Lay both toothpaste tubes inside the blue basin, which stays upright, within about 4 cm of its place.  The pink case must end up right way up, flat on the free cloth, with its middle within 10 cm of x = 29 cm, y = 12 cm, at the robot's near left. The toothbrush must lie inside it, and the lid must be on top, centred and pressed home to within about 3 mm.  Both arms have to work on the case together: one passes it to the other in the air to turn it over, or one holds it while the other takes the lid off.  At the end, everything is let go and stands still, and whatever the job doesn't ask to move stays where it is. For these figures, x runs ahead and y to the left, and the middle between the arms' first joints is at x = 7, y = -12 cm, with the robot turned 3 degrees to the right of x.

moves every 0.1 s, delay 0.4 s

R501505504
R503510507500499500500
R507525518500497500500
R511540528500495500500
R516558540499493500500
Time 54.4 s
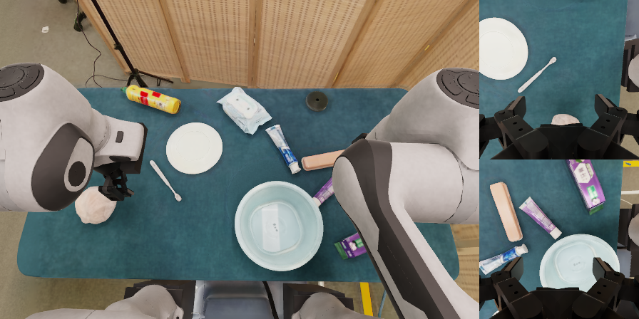C568 R562643294501600498495498400085e557557178 L435644298503600498498499400085e431558180

R520571547498491500500
R523579552497490499500
R525582554496489499500
R525580556496489498500
R525578559497489498500
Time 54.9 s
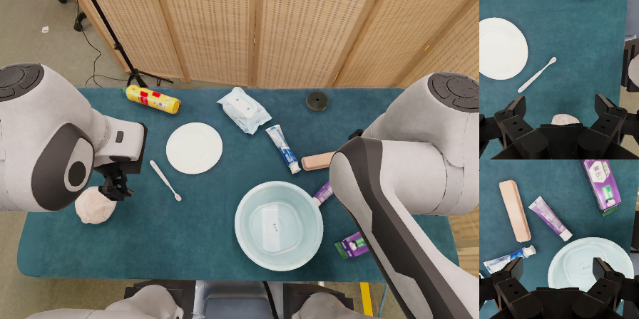C568 R564653304500600502499502400085e558554190 L435644298503600498498499400085e431558180

R522572557497490498500
R520568554498490499500
R516558546498492500500
R513549539499493500500
R510535529499495501500
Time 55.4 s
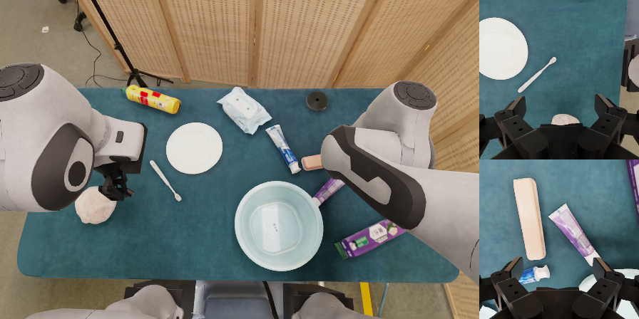C568 R572680322501600501511501401085e560551223 L435644298503600498498499400085e431558180

R507524522500497501500
R505514514
R503507508
R502504504
R502504503
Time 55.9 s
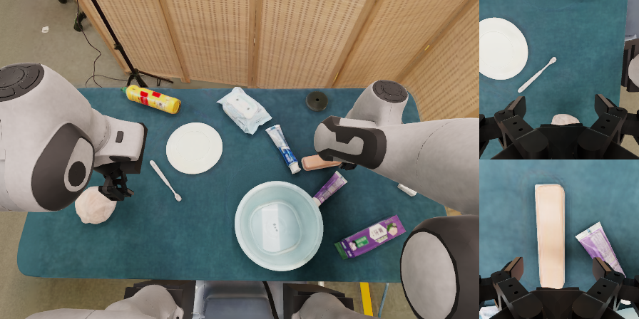C568 R576697334502600499518499402085e561557246 L435644298503600498498499400085e431558180

R502504502
R502504502
R502504502
R501504502
R500504502
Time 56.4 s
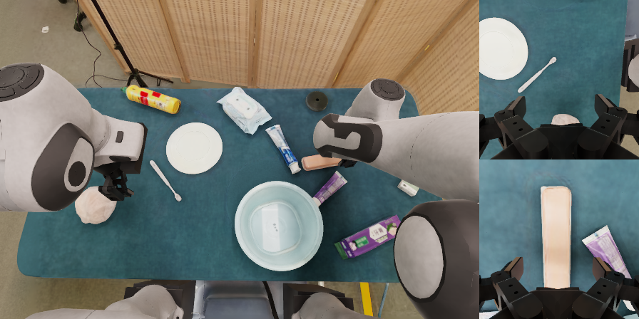C568 R577698336502600499519499402085e562559249 L435644298503600498498499400085e431558180

R498503502
R498502502
R498500501
hold
hold
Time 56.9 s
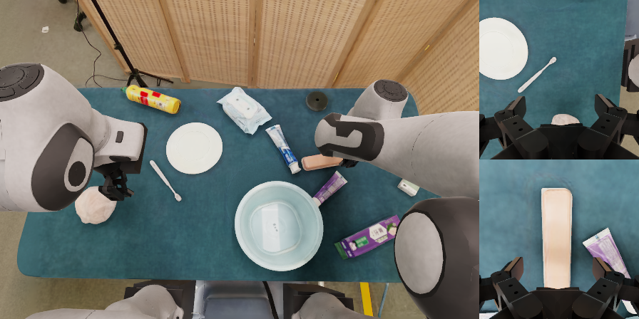C568 R578699336501600500519499402085e562559250 L435644298503600498498499400085e431558180

hold
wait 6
R497503498500500500481
R494508498500500500481
R489518497500500500482
R485529496
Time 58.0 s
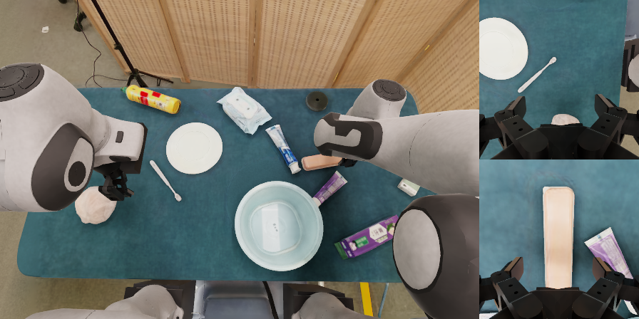C568 R577699336501600500519499402085e562560251 L435644298503600498498499400085e431558180

R487536496
R491540496
R495533498
R498526499
R499515501
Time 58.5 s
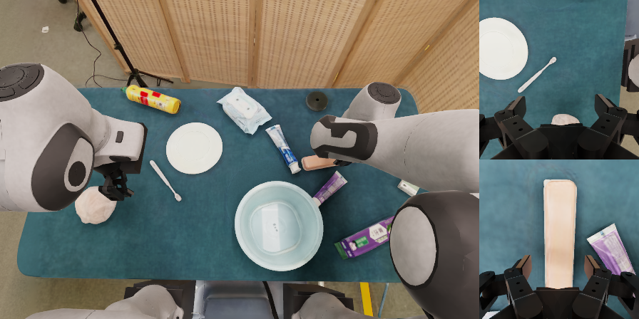C568 R574704336500600500521500402066e562561253 L435644298503600498498499400085e431558180

R499507502
R498503503
R498502503
R498502503
R498502503
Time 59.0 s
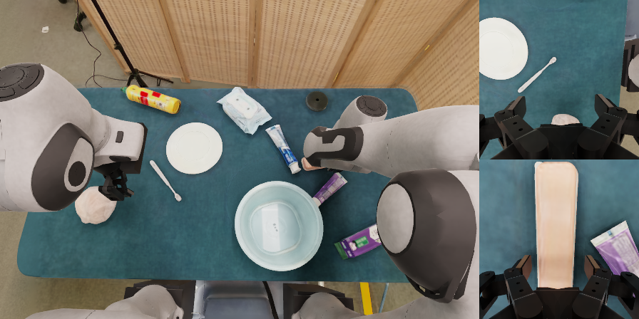C568 R573713335501600499521499402066e562565259 L435644298503600498498499400085e431558180

R499502502
R499502502
R499502501
R499502501
hold
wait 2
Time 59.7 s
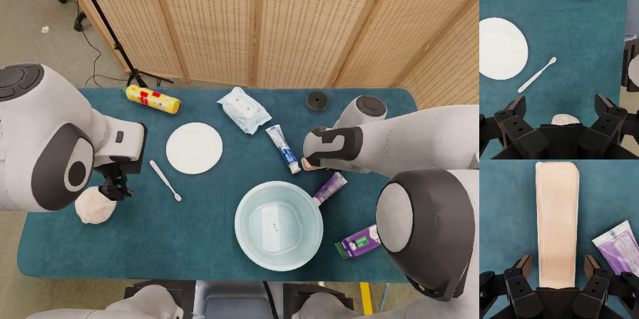C568 R573713335501600500519500402066e562565259 L435644298503600498498499400085e431558180

R502499500
hold
hold
hold
hold
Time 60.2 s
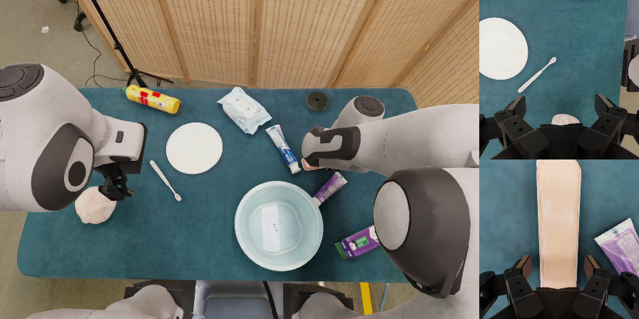C568 R573713336501600500519499402066e562565259 L435644298503600498498499400085e431558180

hold
R500500499500499500488
R500500499500500500488
R500500499500500500490
hold
hold
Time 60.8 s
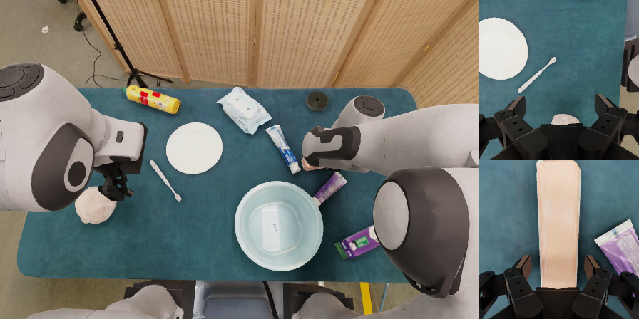C568 R573713336501600500519500402065e561565259 L435644298503600498498499400085e431558180

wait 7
R500500499500500500484
R500500499500500500484
R500500499500500500485
R500500499500500500490
R500500499500500500490
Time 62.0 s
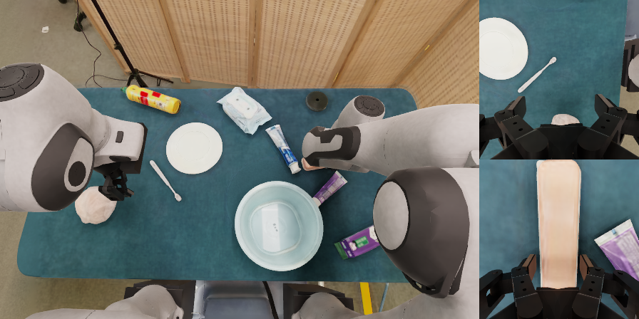C568 R573713336501600500519500402053e561565259 L435644298503600498498499400085e431558180

R500500499500500500490
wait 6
R500494499
R500489499
R500473499
R500457499
R500436498
R499421497
R489420494499496505490 L502501501500496497490
R480425492500493509490 L504502503500493495490
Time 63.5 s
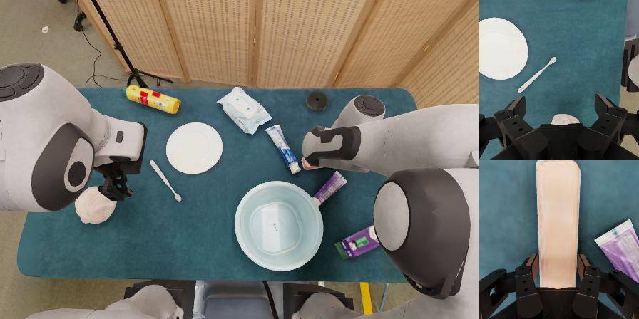C568 R573711336501600500519500402048e561563256 L435644298503600498498499400085e431558180

R461442489501487519490 L510505507498482487490
R444457487502483528490 L515509512497473480500
R433468485504479534490 L519513518493462473500
R430473486506478536490 L521518522488456469500
R430474487509478537490 L522522524482453466500
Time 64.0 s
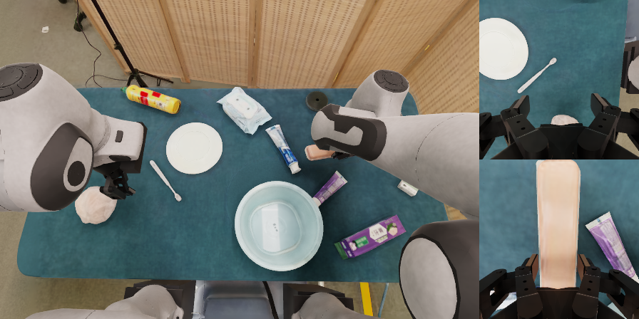C568 R568687336493600500522502402048e561556243 L436644298507600499503498400075e431558182

R430472488511479538490 L522523526477453465500
R430469490514480538490 L522523527472455465500
R430468491515482538490 L522522528468458466500
R429469492517483539490 L523520529464462466500
R429471493519485539490 L524518528460465465500
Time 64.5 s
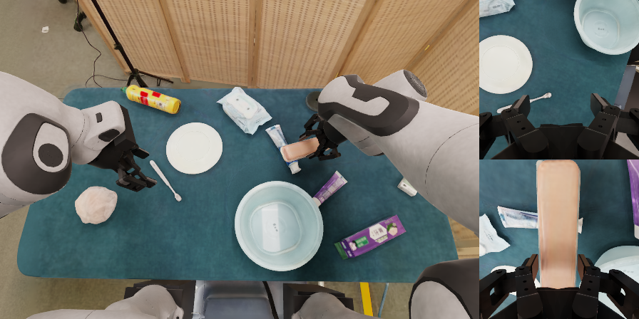C568 R542680331449586499539522411048e560554238 L446648302546589501547476415075e429555190

R429473494520487539490 L525516528457470464500
R430475495521488540490 L525517529455473464500
R434476497521491538490 L525518529452478464500
R438476499521493537490 L525519530450482464500
R449478501519496532490 L525520529452488466500
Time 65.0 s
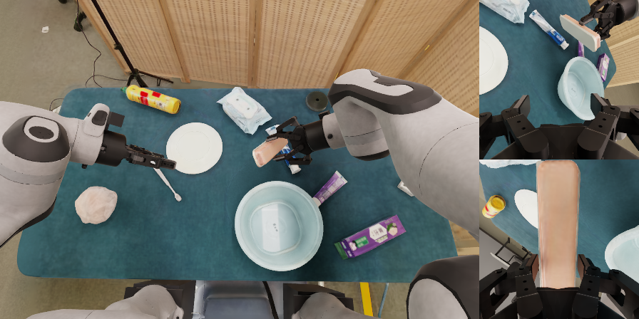C568 R515670326415553500536557426048e559555240 L455653310581559502556424466075e427551212

R457479502517497528490 L524520528455492468500
R470481505513499522490 L526518524464496475500
R480481508511499517490 L528514520472498480500
R489483511508500512490 L531508515482500488500
R495483513507500509490 L533501510490500493500
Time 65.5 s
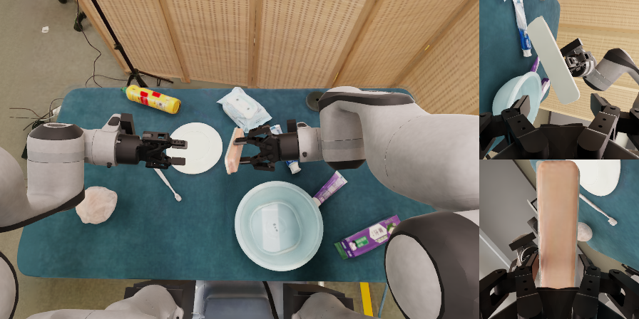C568 R492665322401516499513581443048e559559250 L465656317599517502516405527075e427554241

R497484513506500507490 L527497507494500496500
R498485512505500506490 L521495505497500498500
R498486511505500506490 L512497504
R498486510505500506490 L506498504
R498489509504500505490 L504498505
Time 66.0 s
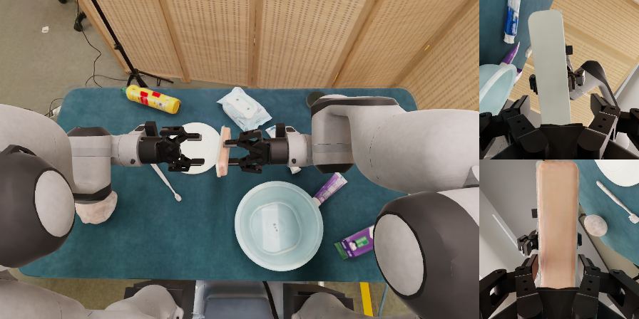C568 R488664321400506499506585447048e559562254 L476661321600501501500412548075e429561258

R499494506502500504490 L503498505
R499498503 L503499504
L503500502
L502500501
hold
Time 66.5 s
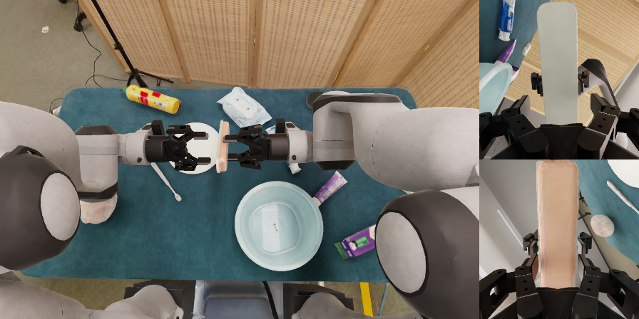C568 R487660323400502499502587450048e559562255 L478660322600500501499413549075e430561258

hold
hold
hold
L501499500500500500495
L502499500500500500495
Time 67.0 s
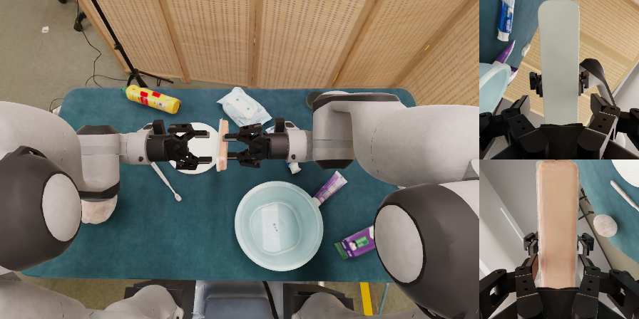C568 R487661324400500499501587450048e559563256 L479660322600500501499413550075e430561258

L505499500500500500495
L508499500
L510499500
L511499500
L509499499
L507499499
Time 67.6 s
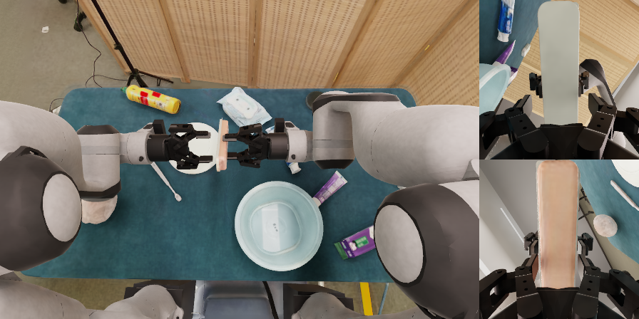C568 R487661324400500499501587450048e559563256 L479660323600500502499413550070e430561258

L504499499
L502499499
L500498498
L500498498
L500498498
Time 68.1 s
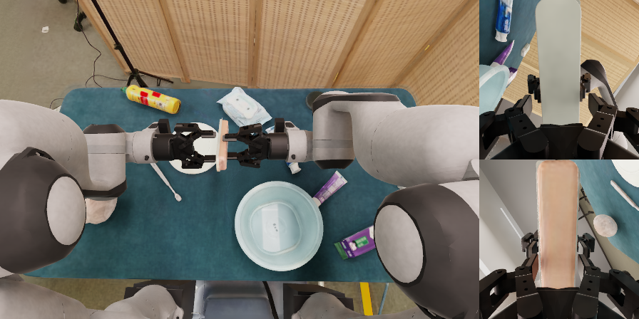C568 R487661324400500499501587450048e559563256 L483660323600500501500413550070e431561258

L500499498
L500499498
L500500498
L500500498
L500500498
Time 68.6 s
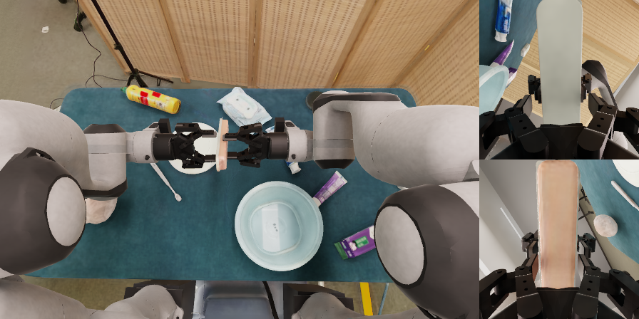C568 R487660324400500499501587451048e559563256 L483660323600500501500413550070e431561258

hold
hold
hold
hold
hold
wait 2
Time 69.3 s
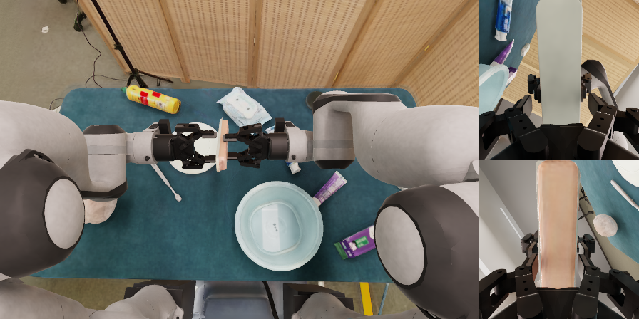C568 R487660323400500499501587450048e559563256 L483660323600500501500413550070e431561258

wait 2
L500500500500500500470
L500500500500500500470
L499500500500500500470
L500500500500500500485
L500500500500500500492
L500500500500500500492
L500500500500500500492
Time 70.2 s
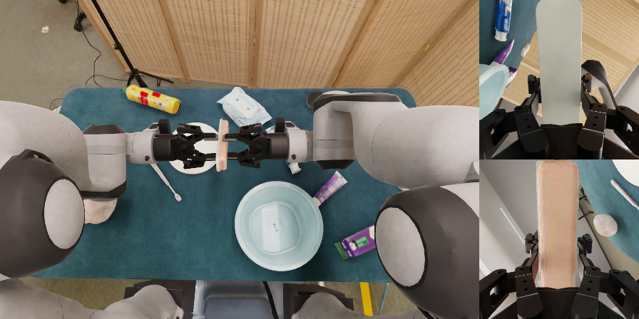C568 R487660324400501499501587450048e559563256 L483660323600500502500413550048e431561257

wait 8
R501501500 L499500500
R502501500 L498500500500501499490
R505501500 L494500500500502498490
R508501500 L491500499500504498490
R511501500 L488500499500505497490
R514501500 L485500499500506496490
R515501500 L484500499500507496490
R517502501 L484501499500507496490
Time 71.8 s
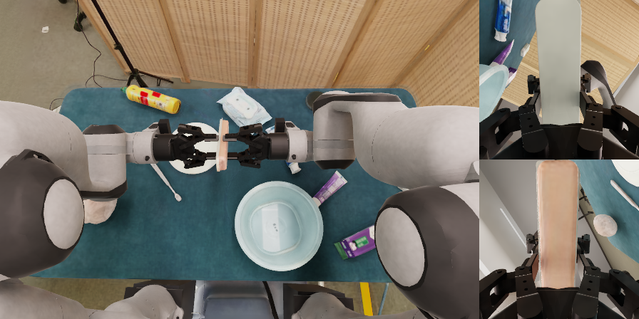C568 R487660324400501499501587450048e559562255 L483660323600500502499413550048e431561258

R517503501 L485502499500506496490
R517503501 L486503499499505496490
R517504501 L487503499499505497490
R516505500 L488504499499504497490
R515505501 L488504500500504498490
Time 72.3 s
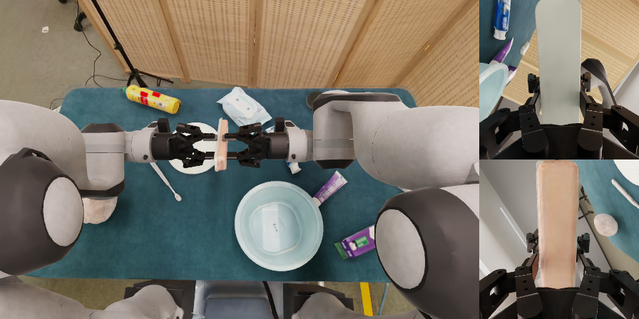C568 R487659323400500499501587451048e559562255 L482659323600499499500413550048e431561258

R512504502 L488503501500503498490
R504502499 L494503500500503498490
R494499496 L502504500
R488498495 L507504499
R488498496 L508503499
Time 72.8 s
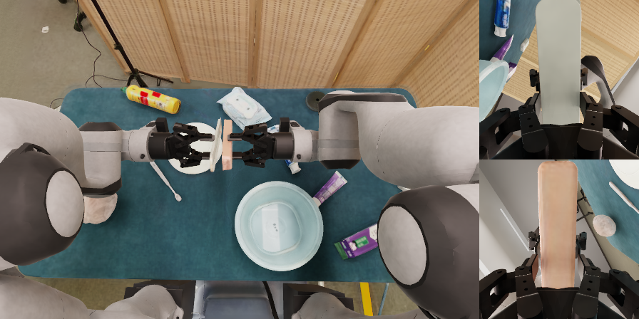C568 R493661325400502501501587450048e560562255 L478659322600497497499414550048e430563260

R492499498 L507501498
R497500500 L505499499
R501500502 L502499500
R502501503
R502501503
